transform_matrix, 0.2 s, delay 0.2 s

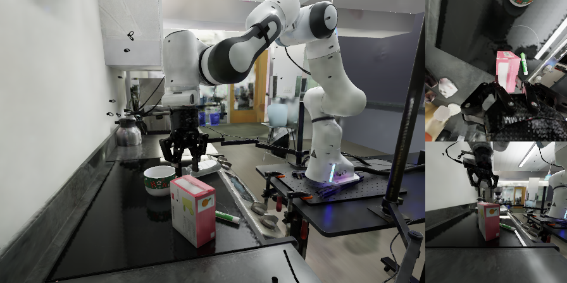R 616 236 187, -2 9 -100, -88 -48 -3, 50. Camera 669 810 418, -20 -95 -25, -98 21 0
matrix: 0.477 -0.879 -0.019 0.616 -0.874 -0.477 0.092 0.236 -0.090 -0.027 -0.996 0.187; gripper: 0.050

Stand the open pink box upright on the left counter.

matrix: 0.464 -0.885 -0.044 0.613 -0.880 -0.466 0.092 0.236 -0.102 -0.004 -0.995 0.190; gripper: 0.088
